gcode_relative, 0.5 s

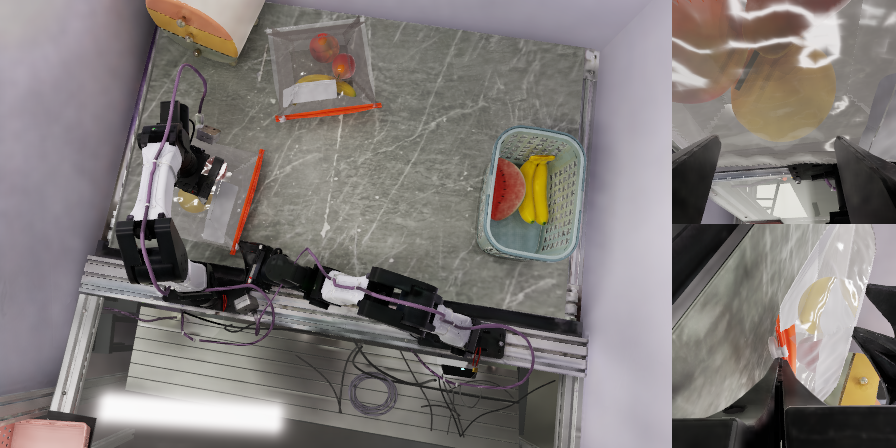R 118 235 47, 12 90 -42, 10 40 91, 0. L 219 376 88, -3 0 -100, -19 -98 0, 83. Camera -52 -11 1371, 19 3 -98, 17 -99 0

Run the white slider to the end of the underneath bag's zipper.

T1 G91 G1 X-8.8 Y1.8 Z-0.4
T2 G91 G1 X0.0 Y0.0 Z-0.4 A0.0 B0.1 C0.0 S83.7
